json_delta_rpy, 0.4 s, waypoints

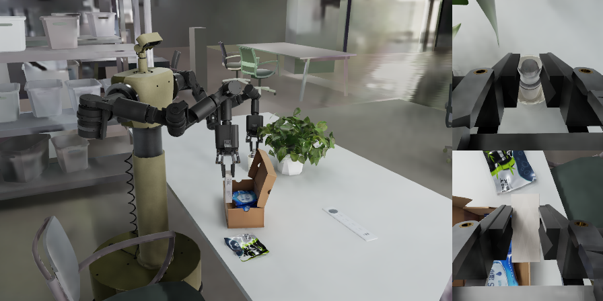R 472 -172 233, 17 -36 -92, -91 -41 -1, 23. L 403 442 128, 19 -67 -71, -96 -28 0, 19. Camera 990 -1614 895, -32 88 -34, 94 34 0

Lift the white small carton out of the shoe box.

{"right": {"position": {"x": -45.3, "y": -10.2, "z": 4.0}, "rotation": {"roll": -0.4, "pitch": 0.0, "yaw": 0.4}, "grip": 0.17}, "left": {"position": {"x": 0.0, "y": 0.0, "z": -4.0}, "rotation": {"roll": -0.4, "pitch": 0.0, "yaw": 0.1}, "grip": 0.54}}
